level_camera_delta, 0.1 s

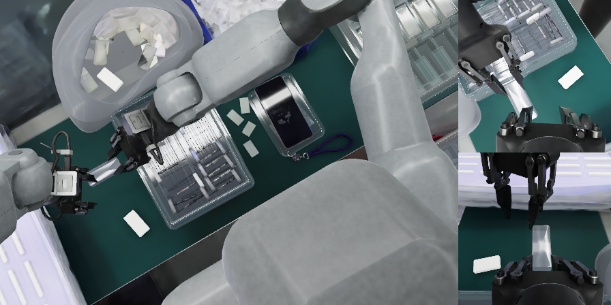R -253 1229 168, -54 78 -32, -51 0 86, 31. L -285 1199 108, 21 98 4, 1 3 -100, 46. Camera 1336, 0 99 16, 100 0 0

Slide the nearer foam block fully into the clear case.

R500500500500500500492 L515508487499529493501
